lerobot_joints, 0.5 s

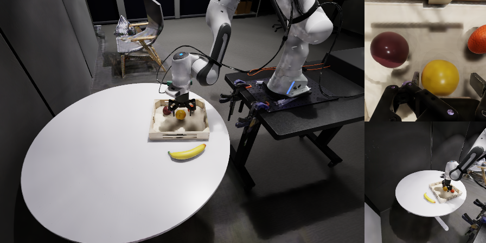R joints -16 45 12 -114 -19 157 -65, 580 -20 29, -1 2 -100, -97 23 1, 83. Camera 774 725 701, -18 -71 -68, -97 25 0
{"j1.pos": -15.9, "j2.pos": 45.2, "j3.pos": 11.9, "j4.pos": -113.9, "j5.pos": -19.4, "j6.pos": 156.7, "j7.pos": -65.1, "grip.pos": 99}

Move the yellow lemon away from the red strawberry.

{"j1.pos": -14.9, "j2.pos": 46.5, "j3.pos": 11.1, "j4.pos": -111.9, "j5.pos": -21.0, "j6.pos": 156.4, "j7.pos": -64.1, "grip.pos": 52}
